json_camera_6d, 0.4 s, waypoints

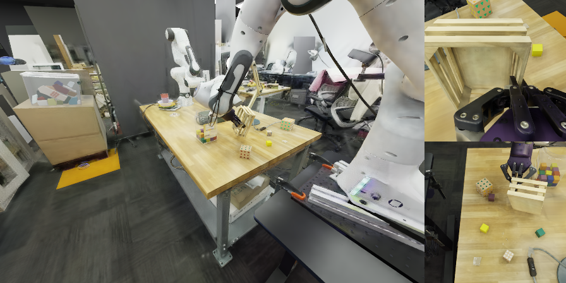R 179 -93 856, 74 41 54, 20 63 -75, 6. Camera 461, -3 -87 -49
{"arm": {"position": [0.179, -0.093, 0.856], "rotation": [0.648, -0.657, -0.386, 0.198, 0.634, -0.747], "gripper": 0.006}}

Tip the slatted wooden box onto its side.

{"arm": {"position": [0.196, -0.087, 0.850], "rotation": [0.437, -0.847, -0.301, 0.391, 0.481, -0.785], "gripper": 0.000}}
